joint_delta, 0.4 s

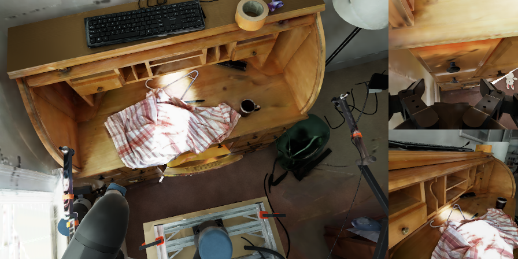R joints -128 -43 112 -178 -120 55, 370 493 126, 57 -8 -82, -14 -99 0, 84. Camera 153 36 1260, 32 -9 -94, -26 -96 0

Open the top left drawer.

R485537484471505483477
